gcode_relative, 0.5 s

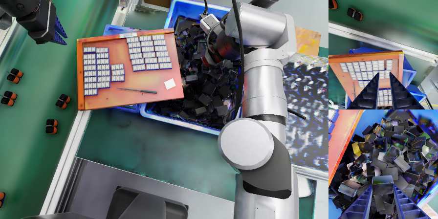R 586 -99 171, 23 26 -94, 75 -66 0, 42. L 484 351 256, 2 -8 -100, 95 32 0, 22. Camera 213 -37 820, 24 6 -97, 26 -97 0

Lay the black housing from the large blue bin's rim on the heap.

T1 G91 G1 X-0.3 Y0.8 Z-1.6 A0.1 B0.1 C0.0 S0.0
T2 G91 G1 X0.0 Y0.0 Z0.0 A0.0 B0.0 C0.0 S22.0
